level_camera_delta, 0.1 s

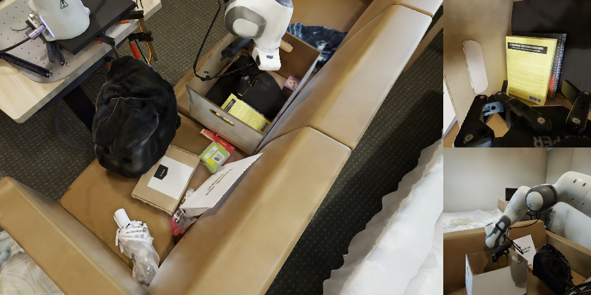R 84 819 636, -21 97 -14, 51 23 83, 87. Camera 1029, 0 89 45, 100 0 0

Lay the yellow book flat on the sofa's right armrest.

R497545510501501503501
